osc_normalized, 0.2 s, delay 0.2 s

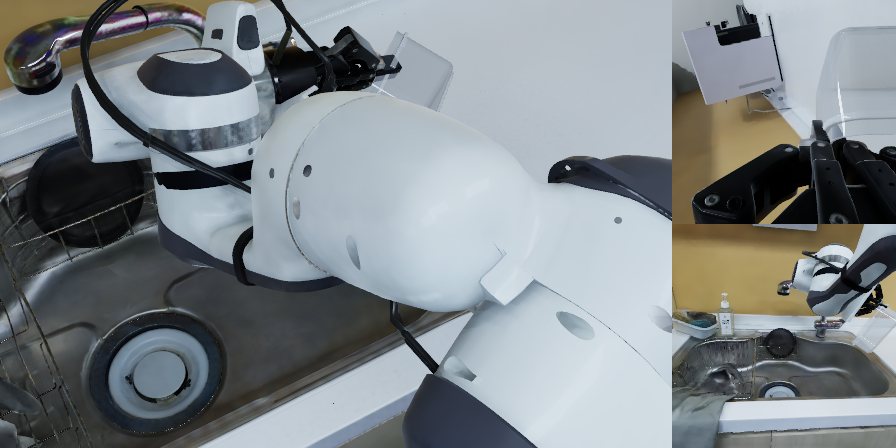R 645 -49 514, 1 -96 -29, 21 29 -93, 6. Camera 91 341 1153, 50 -30 -81, -51 -86 0

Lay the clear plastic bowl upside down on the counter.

[0.009, -0.113, 0.018, -0.044, 0.220, 0.048, 0.99]
